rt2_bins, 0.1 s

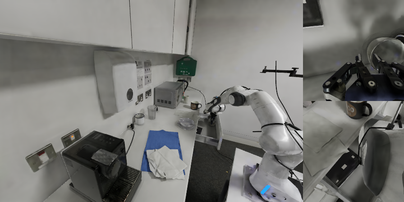R 434 -592 -138, 0 -11 -99, 8 -99 11, 32. Camera 228 782 606, 60 -71 -36, -76 -65 0

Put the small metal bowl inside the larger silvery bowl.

0 128 128 128 128 128 128 255
